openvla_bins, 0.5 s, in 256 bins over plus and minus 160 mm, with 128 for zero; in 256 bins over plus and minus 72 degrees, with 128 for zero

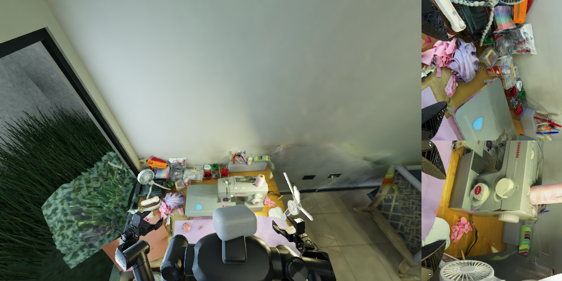R 441 500 1026, -16 -17 97, 97 -20 13, 92. L -353 488 1058, 34 -14 93, 91 30 -29, 92. Camera 1338, -2 -68 -73

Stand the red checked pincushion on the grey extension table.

128 128 128 128 128 128 255 166 169 172 122 135 144 255
